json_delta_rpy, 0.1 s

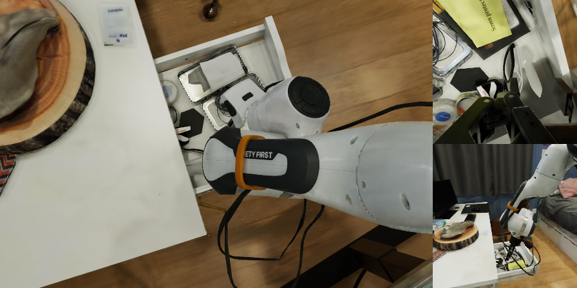R 491 232 -13, 4 37 -93, -78 60 20, 41. Camera 426 294 1004, 9 -5 -99, -51 -86 0

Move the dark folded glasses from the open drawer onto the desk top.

{"arm": {"position": {"x": -0.1, "y": 0.3, "z": -1.0}, "grip": 0.48}}
